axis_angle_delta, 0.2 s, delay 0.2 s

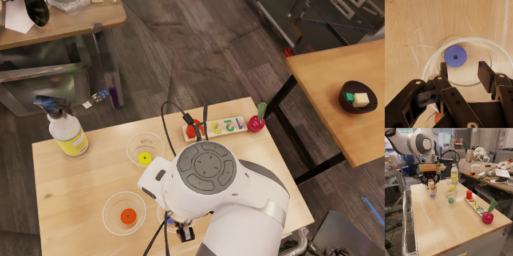R 562 153 83, 0 0 -100, -85 52 0, 42. Camera 545 269 704, 21 -43 -87, -70 -69 17

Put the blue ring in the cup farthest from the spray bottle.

position: -0.5 -0.1 6.4; rotation: 0.20 0.93 0.31 0.2; gripper: 4.2
